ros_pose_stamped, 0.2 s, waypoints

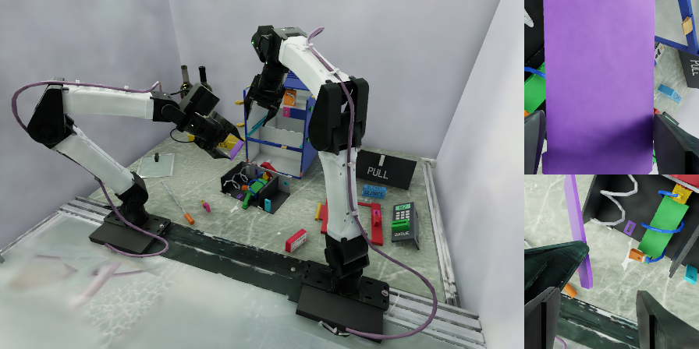R 285 24 282, 37 37 -85, 16 -93 -33, 44. L 254 97 184, 71 -22 -67, 54 -44 72, 64. Camera -447 -266 627, 77 29 -58, 35 -94 0
right_pose: {position: {x: 0.2848, y: 0.0244, z: 0.2818}, orientation: {x: -0.961, y: -0.047, z: -0.200, w: 0.183}}
right_gripper: {position: 0.0440}
left_pose: {position: {x: 0.2536, y: 0.0972, z: 0.1836}, orientation: {x: 0.799, y: 0.441, z: 0.282, w: 0.296}}
left_gripper: {position: 0.0642}

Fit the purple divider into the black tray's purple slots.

right_pose: {position: {x: 0.2996, y: 0.0405, z: 0.2514}, orientation: {x: -0.961, y: -0.058, z: -0.192, w: 0.188}}
right_gripper: {position: 0.0439}
left_pose: {position: {x: 0.2474, y: 0.0731, z: 0.2151}, orientation: {x: 0.772, y: 0.431, z: 0.276, w: 0.377}}
left_gripper: {position: 0.0233}
